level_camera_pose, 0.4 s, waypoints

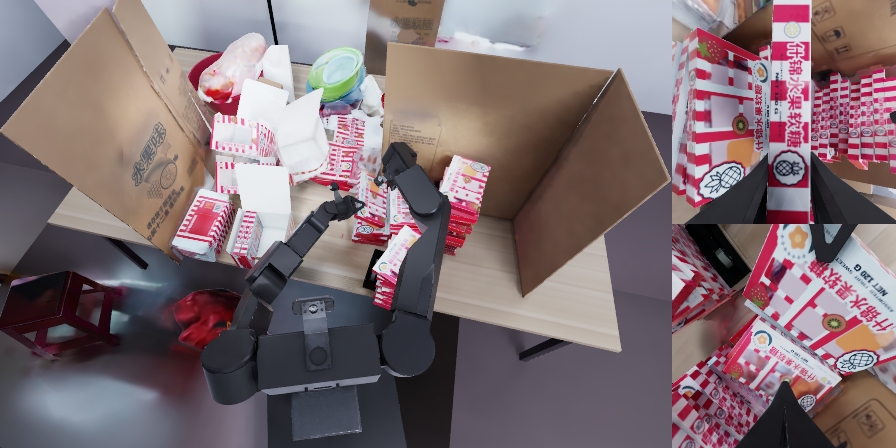R 185 1077 779, -11 99 -8, -56 0 83, 0. L 66 1149 752, 77 46 44, 54 -84 -7, 25. Camera 1390, -2 86 51, 100 2 0
R546769445489599492444500583000 L516787438577546544554416493025

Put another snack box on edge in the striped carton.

R546769445489599493444500583000 L506785433572553546562422492015
